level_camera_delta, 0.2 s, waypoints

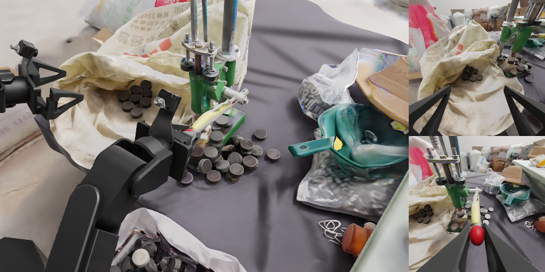R -24 453 409, 53 37 76, 82 0 -57, 24. L -303 496 594, 75 35 56, 59 1 -81, 99. Camera 665, 0 75 67, 100 0 0

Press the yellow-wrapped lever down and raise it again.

R504466506501500499495 L500500500500500500499
